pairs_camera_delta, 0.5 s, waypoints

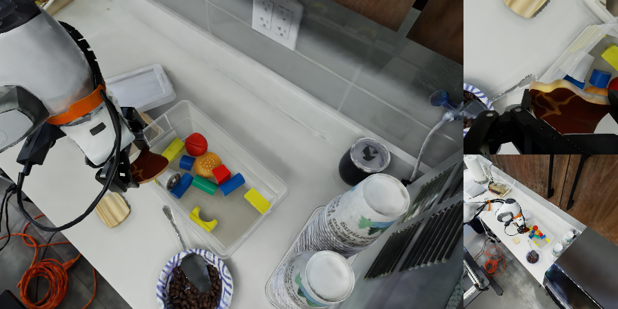R -180 23 601, 14 47 87, 12 -88 46, 77. Camera 707, 0 -46 -89

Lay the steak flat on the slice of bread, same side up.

position x=-111 y=+62 z=+44 rotation rx=-0.1 ry=+1.7 rz=+0.2 grip=-40
